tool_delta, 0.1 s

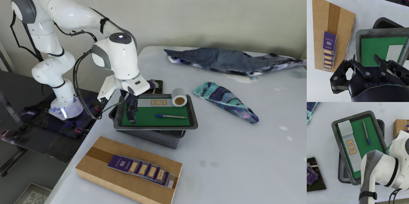R -79 538 555, 5 100 1, 5 -1 100, 70. Camera 714, 0 64 77, 100 0 0

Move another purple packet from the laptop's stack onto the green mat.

R506542503502501495499
